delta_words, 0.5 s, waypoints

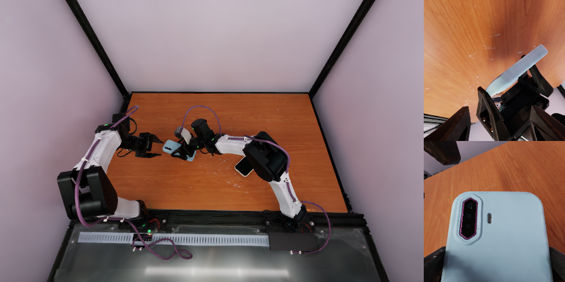R -180 773 430, -89 47 2, 19 33 93, 75. L -242 717 402, 60 77 22, 13 -36 92, 47. Camera 851, -1 85 52, 100 2 0

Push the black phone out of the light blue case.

R left 17 down 37 near 23 tipaway 16 ccw 12 tipright 15 close 41 L left 13 down 39 near 37 tipnear 26 ccw 5 tipleft 6 close 5
